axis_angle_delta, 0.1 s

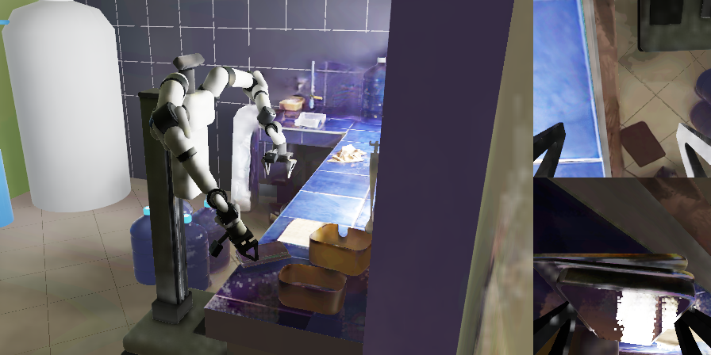R 379 -335 37, 35 30 -89, -68 74 -2, 74. L 301 167 135, -2 -5 -100, -100 4 2, 89. Camera 918 -1651 819, -32 88 -34, 94 34 0

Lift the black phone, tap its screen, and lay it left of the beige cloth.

right position: 0.3 1.3 3.4; rotation: -0.20 -0.23 -0.95 2.6; gripper: 3.4
left position: 1.3 0.5 0.3; rotation: -0.95 0.25 -0.16 3.1; gripper: 7.5
